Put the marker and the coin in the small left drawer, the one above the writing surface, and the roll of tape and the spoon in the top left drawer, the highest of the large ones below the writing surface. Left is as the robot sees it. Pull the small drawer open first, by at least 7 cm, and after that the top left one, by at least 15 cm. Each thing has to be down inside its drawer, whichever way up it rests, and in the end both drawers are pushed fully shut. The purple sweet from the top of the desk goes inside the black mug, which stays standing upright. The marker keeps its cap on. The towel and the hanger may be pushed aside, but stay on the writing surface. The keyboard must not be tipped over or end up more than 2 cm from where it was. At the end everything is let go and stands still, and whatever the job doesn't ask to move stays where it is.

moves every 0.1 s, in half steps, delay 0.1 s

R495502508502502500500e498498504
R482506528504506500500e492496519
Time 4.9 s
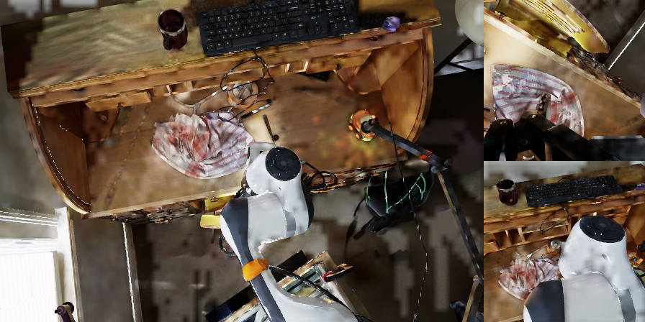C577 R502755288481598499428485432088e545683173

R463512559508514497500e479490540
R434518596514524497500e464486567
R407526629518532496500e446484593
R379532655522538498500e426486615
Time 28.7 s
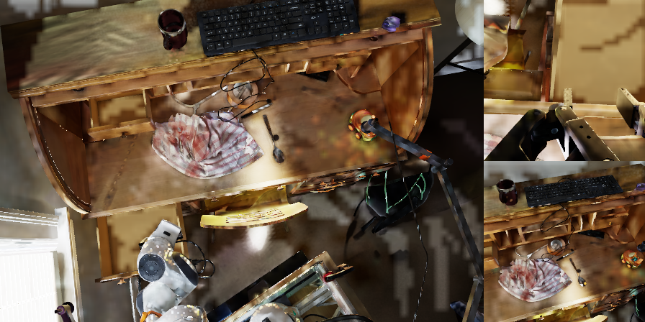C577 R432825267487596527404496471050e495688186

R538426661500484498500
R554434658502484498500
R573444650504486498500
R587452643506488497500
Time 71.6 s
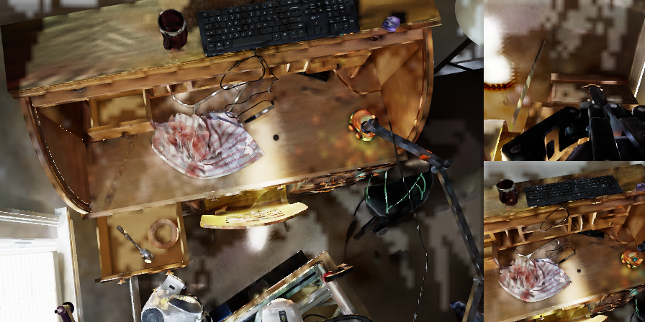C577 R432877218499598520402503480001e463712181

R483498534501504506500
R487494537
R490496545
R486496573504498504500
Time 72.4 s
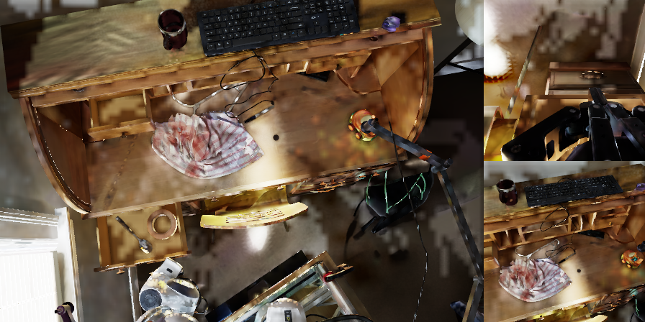C577 R428877237497598521401501483001e461716193

R470496659510498503500
R472496655510498503500
R471498653510498503500
R471498649508498503500
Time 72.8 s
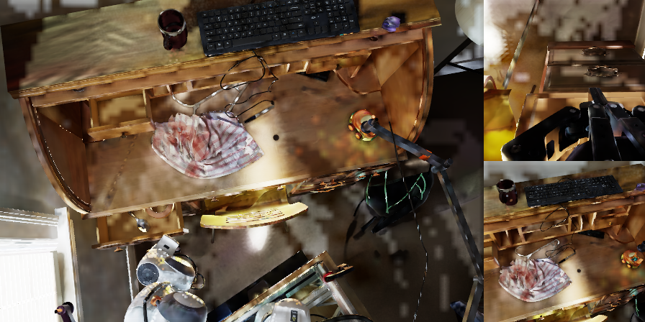C577 R424877255496597524401500483001e461719202

R471498649508498501500
R475498625508498501500
R479498602508498501500
R484498564506496501500
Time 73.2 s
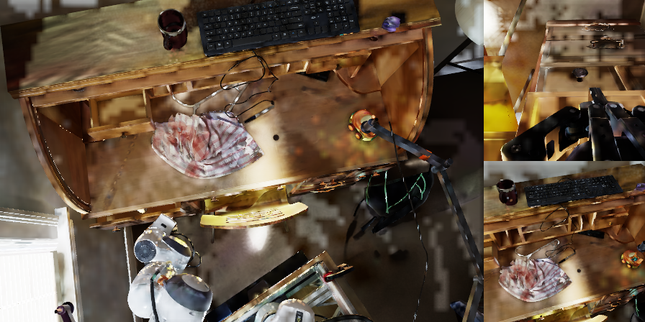C577 R421877275496596527401500484001e462723212

R489500535504496502500
R492500519
R493498511
R493498511
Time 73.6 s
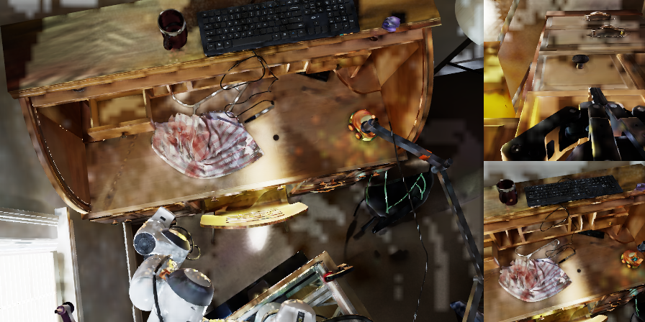C577 R420877279496596527401500484001e462724214

R495498510
R495498508
R495498508
R495498508
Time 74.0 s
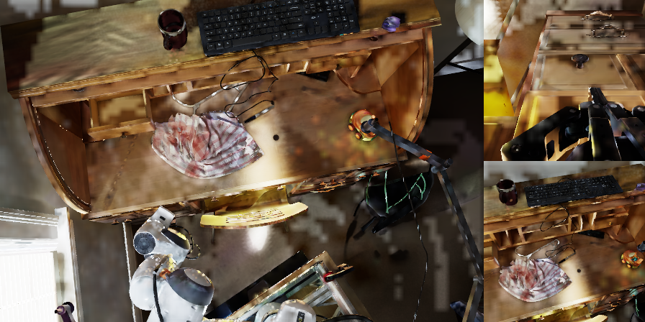C577 R420877279496596528402501482001e462724214

R495498507
R496498504
R496498502
hold
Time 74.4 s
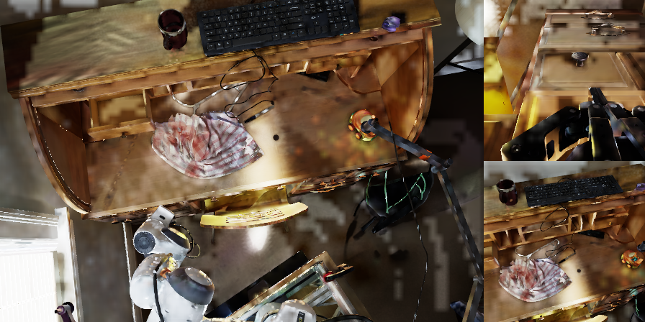C577 R420877280496596528402501482001e462725215

hold
R498498504
R499498508
R499498512
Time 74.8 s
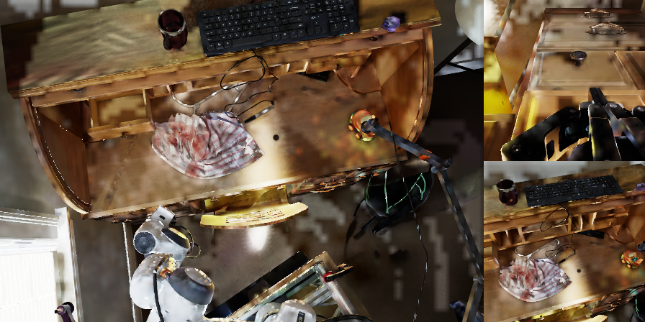C577 R420877280495596528402500482001e462725215

R497498516
R498498518
R498498518
R497498516
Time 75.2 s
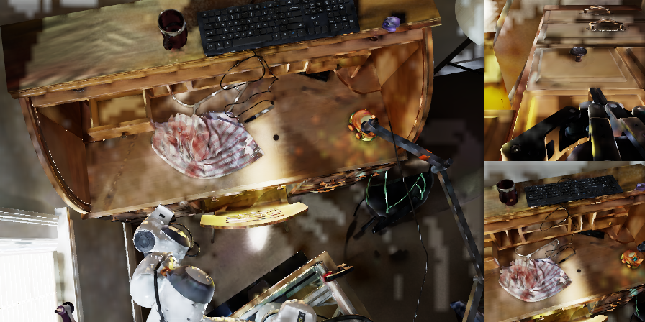C577 R419877282494596529402500482001e462725215

R499500516
R498500518
R498500522
R498500522
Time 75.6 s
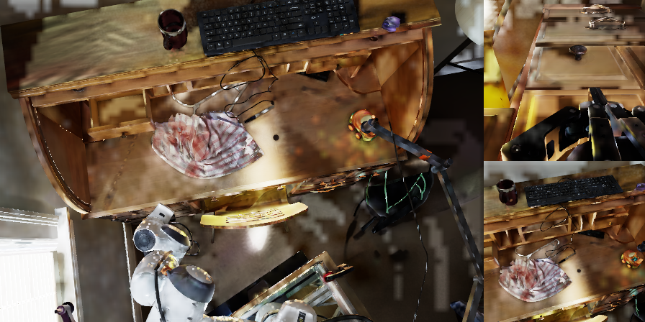C577 R419877283494596529402500482001e462725216

R498498522
R498498522
R498498522
R498498522
R498498522
R498498522
R498498522
R501484508
R503468494
R509428467
R515388438498500498500
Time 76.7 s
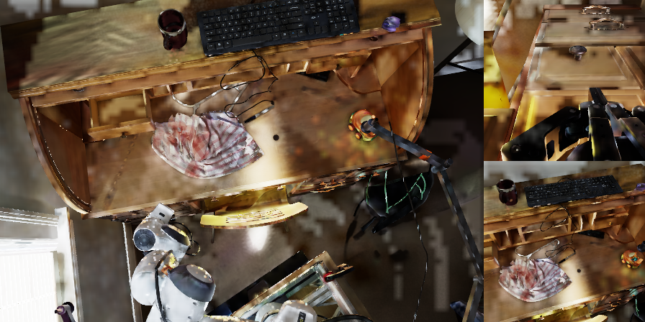C577 R419877282494596529402500482001e463724215

R521340438492502497500
R533312439481502494500
R556306449473504492500
R573306461469504491500
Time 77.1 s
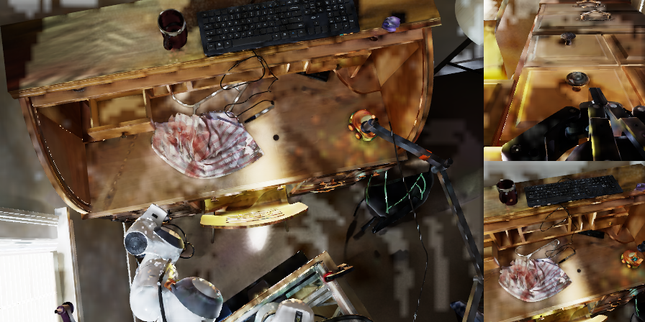C577 R416858281494596529401499483001e469712210

R605336479471510493500
R626366491475516494500
R655414506482524496500
R672452515486530495500
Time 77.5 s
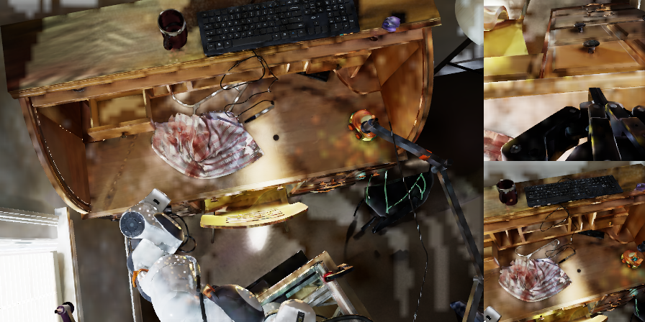C577 R427832287497598521400499493001e488695208

R682482520488536497500
R683496524490540499500
R677500525492542499500
R669500527494542501500
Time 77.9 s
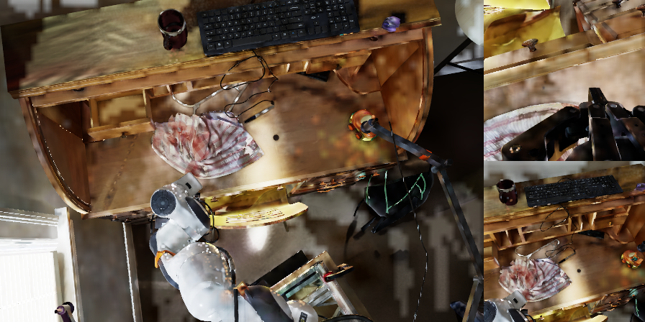C577 R453827299502598520401500513001e499690210

R663498528494542503500
R657498532494542505500
R656500534496544504500
R652502537497544506500
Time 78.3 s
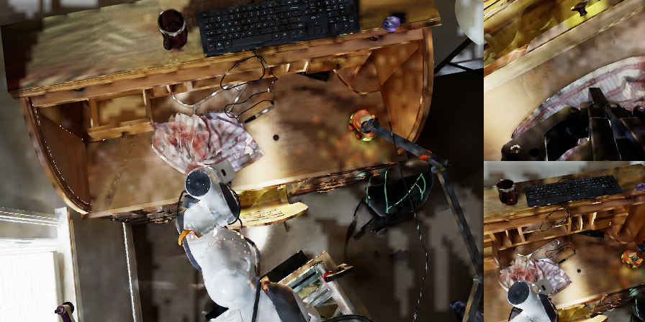C577 R484825313508598520407500538001e505689214

R644504543497546506500
R639506552497546506500
R619512580496544504514
R605520601496542502505
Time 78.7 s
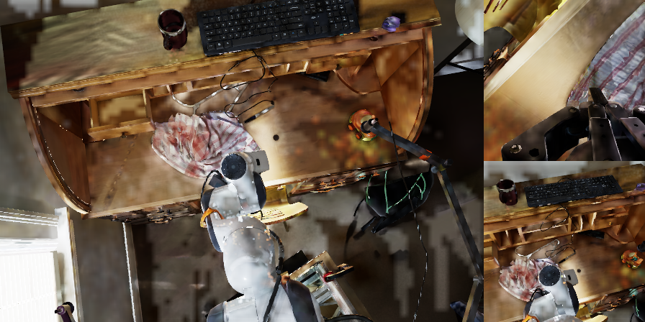C577 R506823323510597521418496558002e509690218

R566530629494536501513
R529542648492532501505
R490552661492528501520
R469558671492526503512
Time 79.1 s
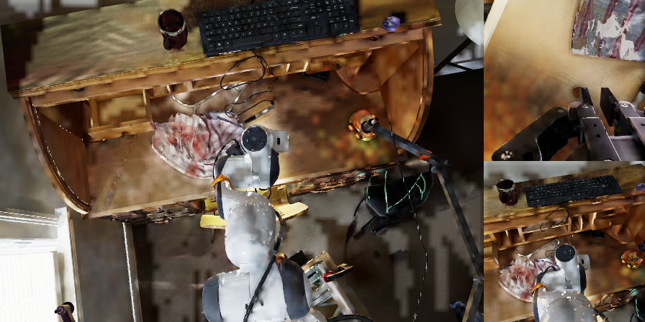C577 R521822343514597522432494573018e505698230

R458560660492524503519
R457560650492522503509
R462552614490518505511
R467546581491514507500
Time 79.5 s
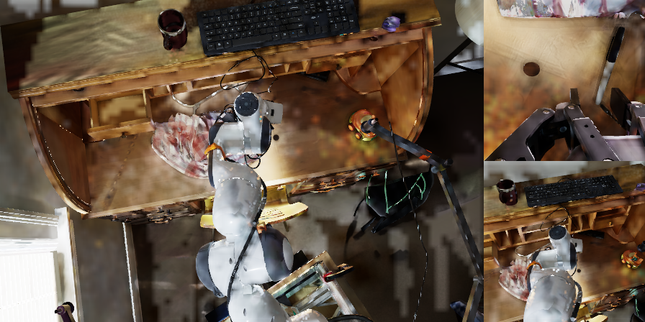C577 R519826370519596521442494581038e500716246

R472536543491508507500
R473528516491504509500
R472522498491502509500
R471518489491502511500
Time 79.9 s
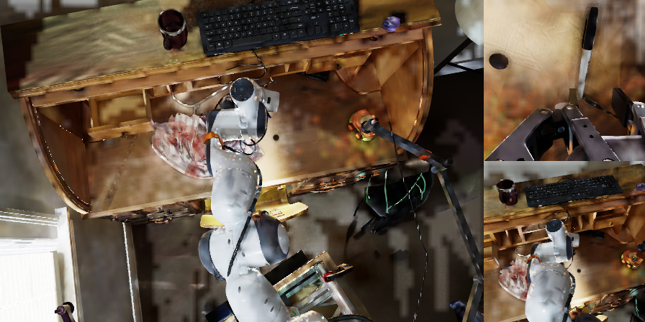C577 R519828377521596520444495583040e500725252

R472516482491502511500
R472518480491502511500
R478514484493502509500
R487510489494500505500
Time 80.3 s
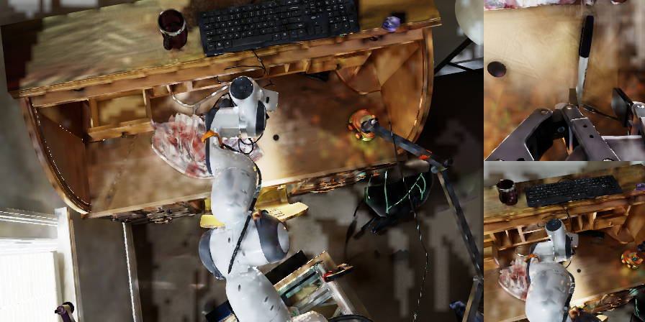C577 R516830377518597518445495583040e500726253

R495506494
R500502498
hold
hold
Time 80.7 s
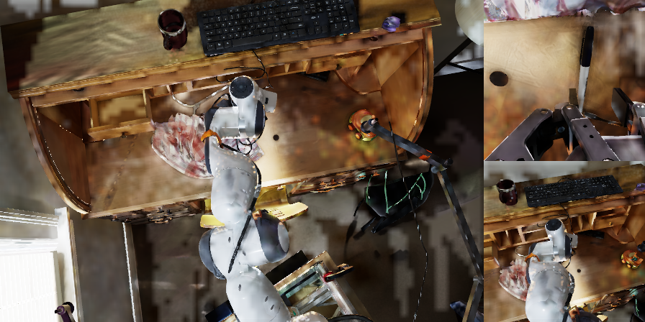C577 R515831376517597516446496584040e500726253

hold
hold
hold
hold
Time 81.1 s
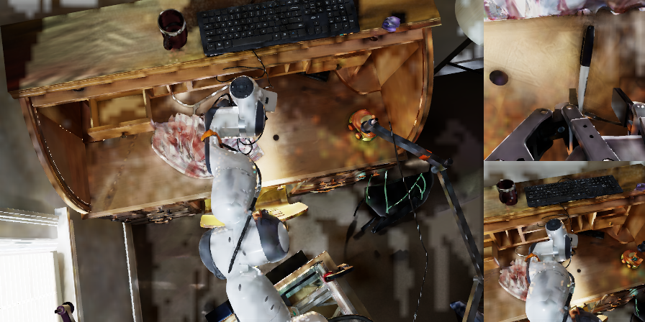C577 R515831376517597516445496583040e500726253

hold
R504516502
R506534503
R513558507500498500493
R517576513502498500493
R526570522504498500494
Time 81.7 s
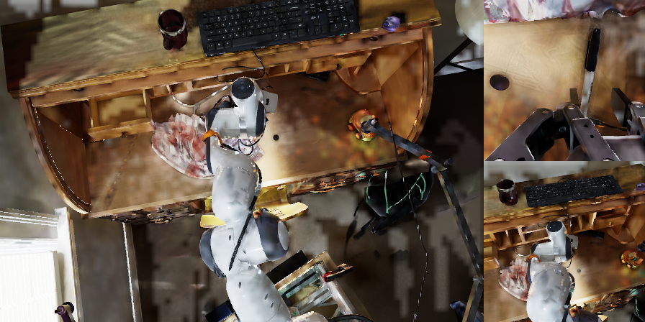C577 R516835375517598514445497583036e501728254

R531556529
R535534533
R537516537
R531506535
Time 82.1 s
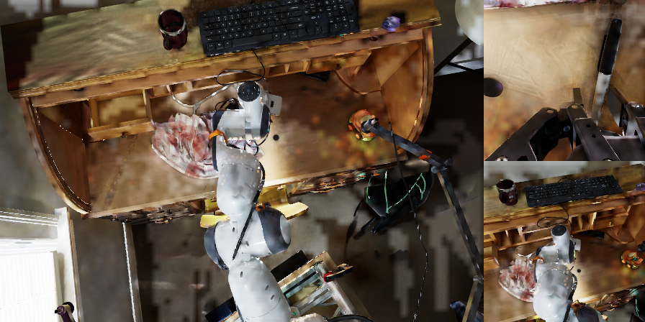C577 R521844377517598514445498583032e503734258

R527502530
R514504521
R505508514
R499510510
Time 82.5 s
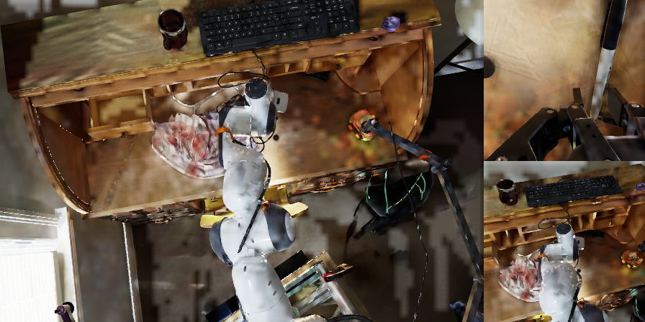C577 R526844380517597516445496583032e506737260

R497510506
R497506506
R499504506
R499500506
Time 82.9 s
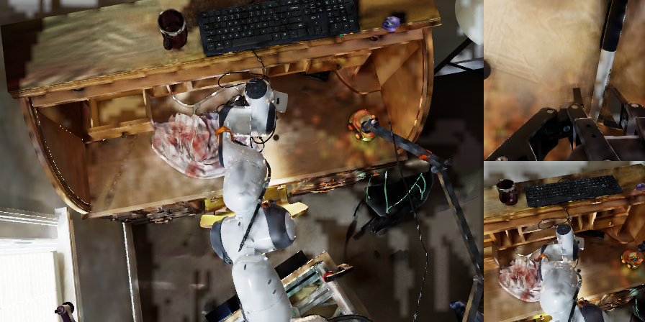C577 R526846381517597515444496583032e506738260

R500500504
hold
hold
hold
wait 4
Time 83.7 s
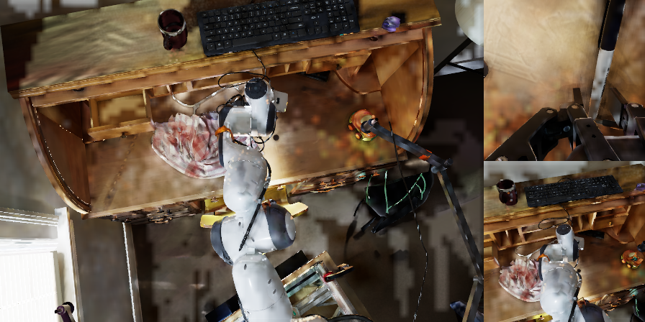C577 R526846381516597516444496583032e506738260

hold
hold
hold
R500500498500500500468
R500500498500500500468
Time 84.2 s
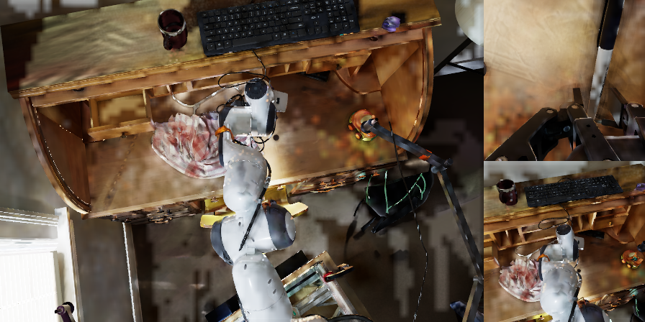C577 R526846381517597517444495583029e506739260

R500500498500500500472
R500500498500500500482
R500500498500500500491
R500500498500500500491
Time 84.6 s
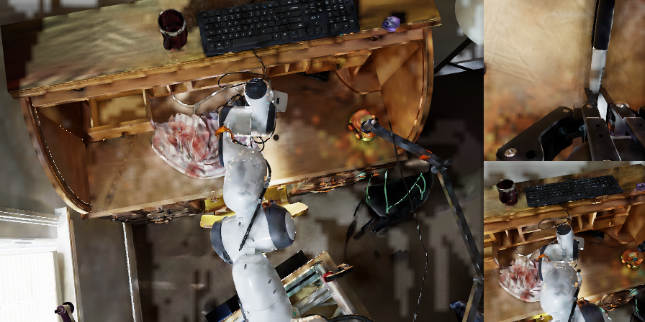C577 R526846382516597517444495583010e506739260

R500500498500500500491
hold
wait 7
R495480494
R489458491
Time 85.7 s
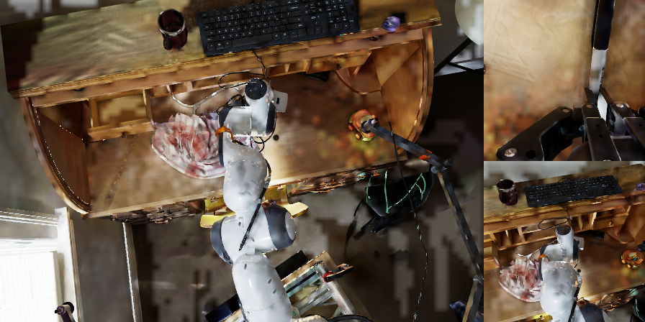C577 R526846382516597517444495583010e506738260

R464430477
R440404461
R424390438501488494491
R423386418503478488491
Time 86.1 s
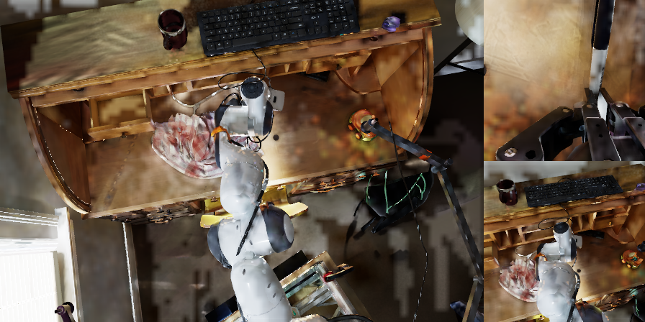C577 R520839381515597519443493582010e503733257

R431380400510458479491
R442378387518440472491
R449376374519426468491
R452374364519420468491
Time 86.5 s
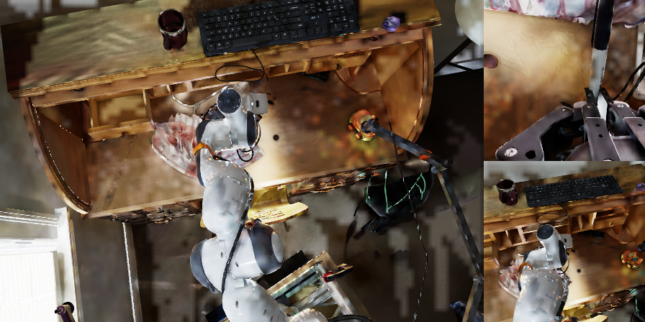C577 R508822373521593531426495566010e496717244

R448376362519418470491
R444376364519416470491
R433384377520416472491
R420390391518416472491
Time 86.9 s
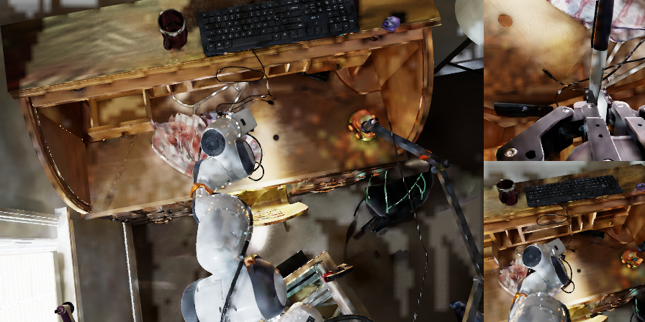C577 R497801357520581555403507525010e496697222

R402400414520416472491
R388406438519416470491
R367416470521416470491
R353420497523416468491
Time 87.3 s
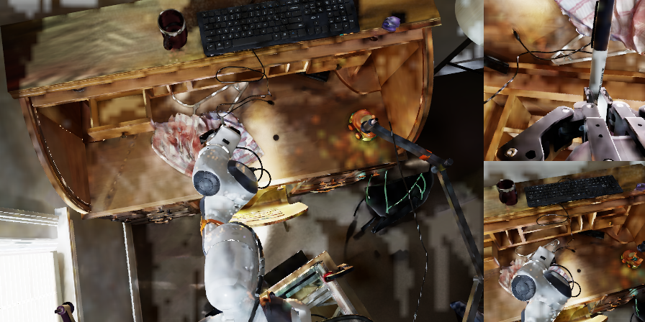C577 R482789347506574567403519488010e500689209

R338422524527418465491
R329420543531418463491
R321418560533418463491
R329424569533424463491
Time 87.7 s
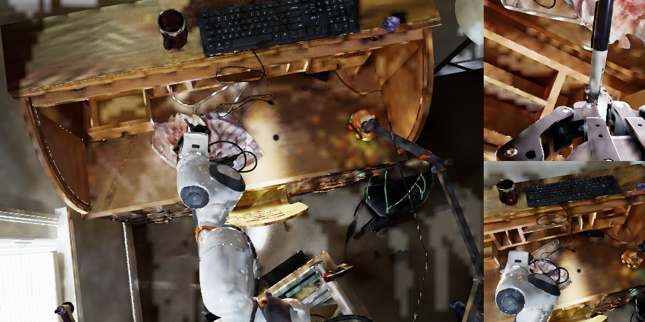C577 R456781345484567573420535451010e501689209

R377438565528444471491
R383446563526448474491
R418464553520464480491
R400468553520460480491
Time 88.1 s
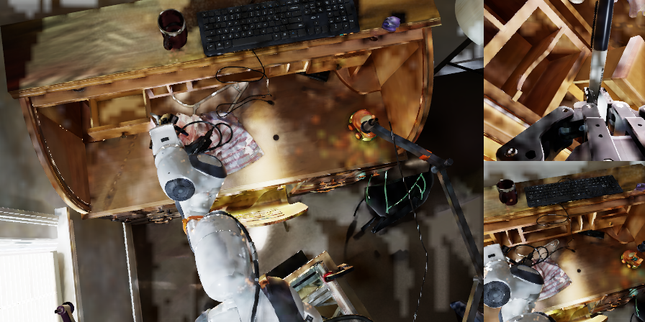C577 R435773350469561572444550434010e502692217

R420476549517470484491
R400480551517468484491
R386484552517468484491
R368492552517470484491
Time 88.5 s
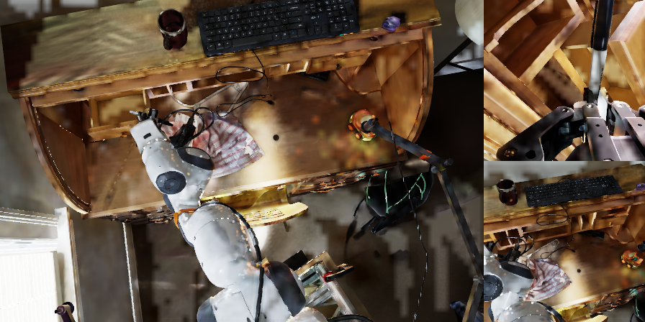C577 R420770351459559570460558428010e503695224

R358500553515472487491
R362510550511478489491
R370516550509484493491
R404524553502494502491
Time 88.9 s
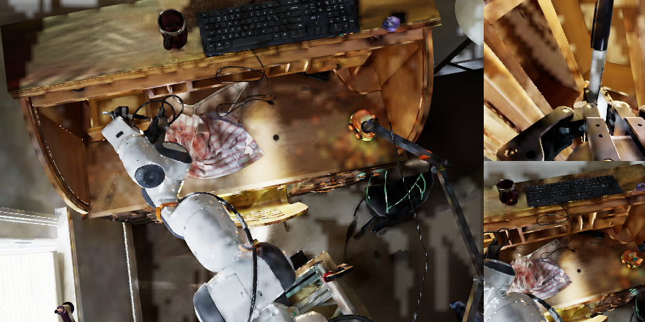C577 R397771352450557565477564427010e499703233

R434534552495500508491
R470540551489506515491
R494544551484510522491
R510542547482514524491
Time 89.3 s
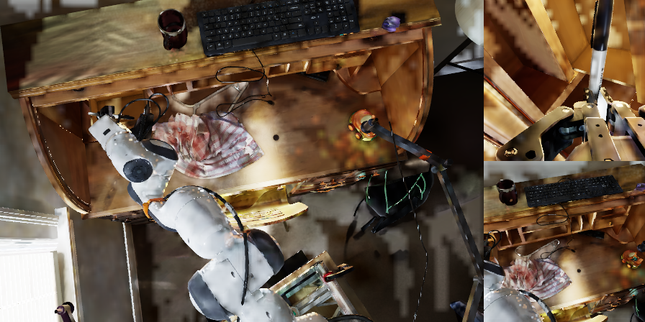C577 R390776354447557562474559424010e496709239

R516542543480514526491
R515548535478514522491
R509544533476514520491
R505532534475514516491
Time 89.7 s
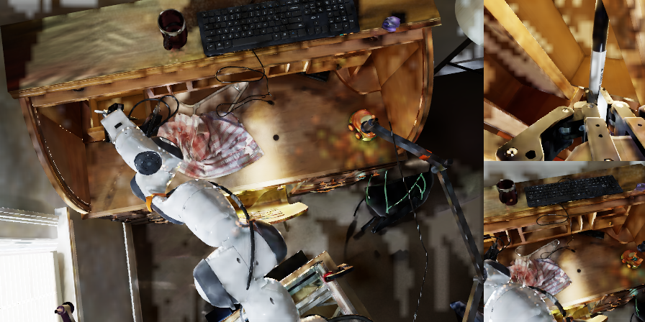C577 R392783357444558559463546419010e499714244

R501524536475514512491
R497522536474514506491
R495520537474512502491
R493520539472512502491
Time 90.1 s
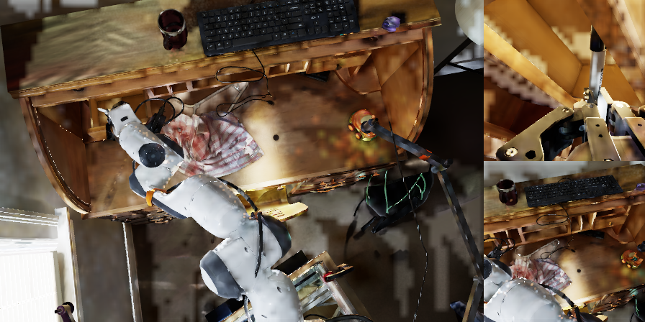C577 R392786360444562555456535417010e502717248

R493522539472510502491
R493524539472510502491
R496524541472510500491
R496524541474510500491
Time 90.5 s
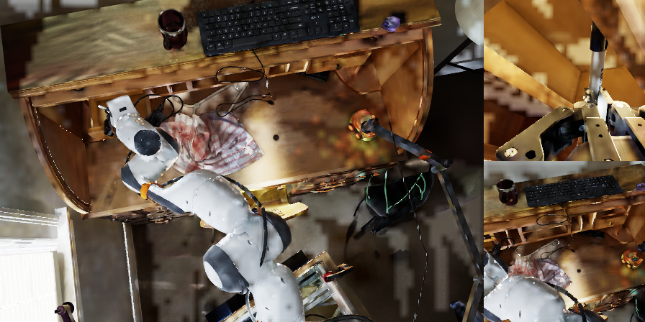C577 R391788362446568549453523415010e503721251

R497520538476510502491
R499516534484508501491
R501510532492504501491
R504508528
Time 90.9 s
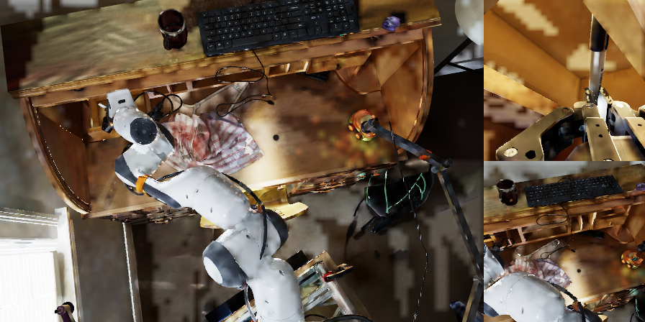C577 R390790364446572545450515415010e502724252

R506506526
R508504523
R508504523
R506500522
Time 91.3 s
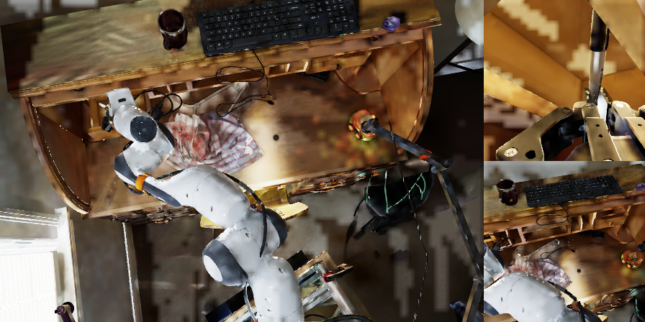C577 R391790365447572544450515415010e502726253

R503500516
R501498510
R498498504
hold
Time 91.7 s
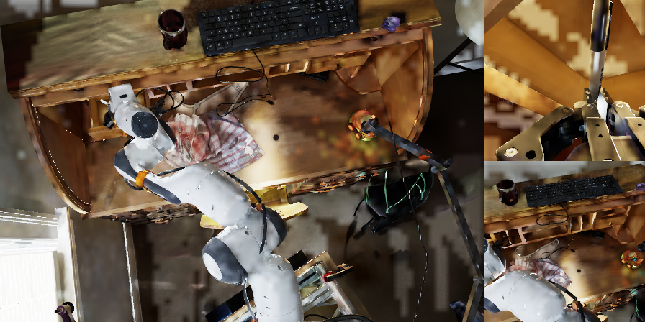C577 R391791367447572544449514415010e501727254

hold
R498500496
hold
hold
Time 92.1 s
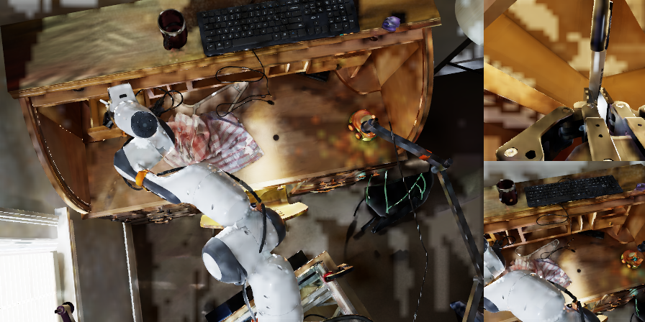C577 R391790367447572544449514415010e501727254

hold
hold
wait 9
R502498498500502500514
R502498498500502500510
